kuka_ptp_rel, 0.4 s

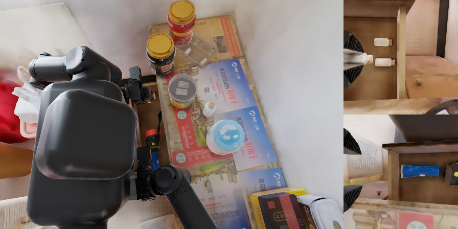R joints -93 -26 113 -141 -143 68 -68, 130 -123 87, 1 -10 -99, 99 10 0, 49. L joints 60 16 -2 -142 88 -22 69, 108 322 -56, 16 21 -96, 98 7 18, 20. Camera 208 -77 943, 2 29 -96, 100 -7 0

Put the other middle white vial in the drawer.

R: GRIP(49.8)
L: PTP_REL {A1 -7.01, A2 0.89, A3 -5.74, A4 12.09, A5 0.06, A6 -5.74, A7 -4.92}
L: GRIP(7.0)
